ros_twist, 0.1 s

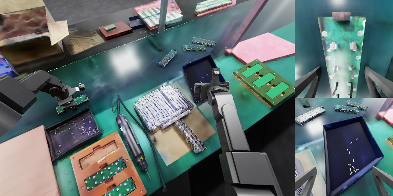R 598 -277 129, 81 -11 -57, -3 -99 14, 99. L 553 432 15, 0 -2 -100, -86 -51 1, 76. Base. Camera 219 23 660, 50 -1 -87, 0 -100 1

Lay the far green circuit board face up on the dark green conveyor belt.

right_twist: {linear: {x: 0.000, y: 0.000, z: 0.000}, angular: {x: 0.00, y: 0.00, z: 0.00}}
right_gripper: {position: 0.099}
left_twist: {linear: {x: 0.066, y: -0.040, z: 0.154}, angular: {x: -0.13, y: -0.11, z: 0.03}}
left_gripper: {position: 0.078}
cmd_vel: {linear: {x: 0.000, y: 0.000}, angular: {z: 0.00}}
